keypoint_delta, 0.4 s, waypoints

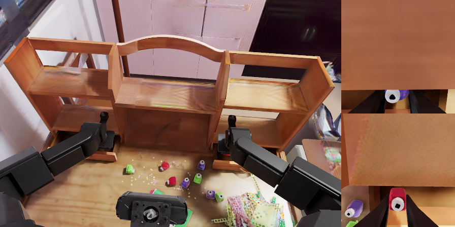R 239 791 457, 3 96 27, 100 -1 -7, 24. L -247 831 496, 3 97 26, 100 -1 -8, 29. Camera 859, 2 78 62, 100 -2 0

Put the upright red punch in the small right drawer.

R498524501510501494488502496 L500500500489500501511500499
